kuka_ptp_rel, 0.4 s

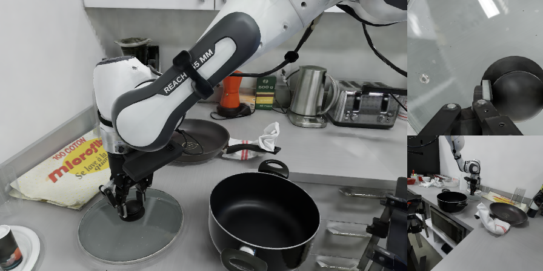R joints 13 59 12 -75 -12 133 27, 682 277 74, -1 3 -100, -1 100 3, 47. Camera 269 539 502, 54 -71 -45, -79 -62 2

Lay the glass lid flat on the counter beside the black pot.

PTP_REL {A1 0.05, A2 1.35, A3 -0.11, A4 0.67, A5 -0.09, A6 0.81, A7 -0.05}
GRIP(7.2)
